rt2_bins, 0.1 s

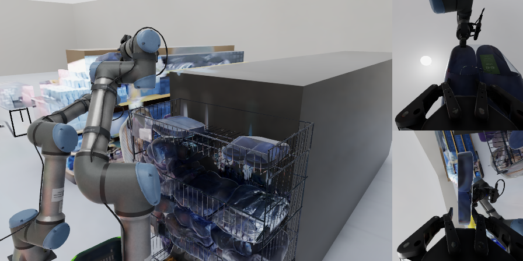R 413 85 1568, 23 95 -22, -26 -16 -95, 52. L 434 210 1510, -1 -53 85, 93 -32 -19, 58. Camera -279 -1003 1648, 69 65 -31, 68 -73 0

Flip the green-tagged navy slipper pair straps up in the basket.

0 127 123 129 128 128 128 103 128 128 128 128 128 128 198
